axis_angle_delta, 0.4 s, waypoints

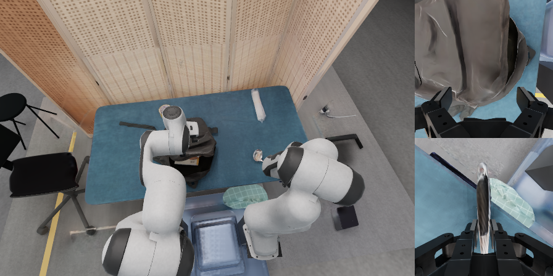R 278 -401 38, -2 -2 -100, -66 75 0, 16. L 366 133 266, 7 1 -100, -99 -9 -7, 81. Camera -115 6 1225, 48 0 -88, -4 -100 -2

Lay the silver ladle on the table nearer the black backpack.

right position: 1.5 3.9 6.1; rotation: 0.48 -0.58 -0.66 1.5; gripper: 0.0
left position: 0.0 0.0 0.0; gripper: 8.1
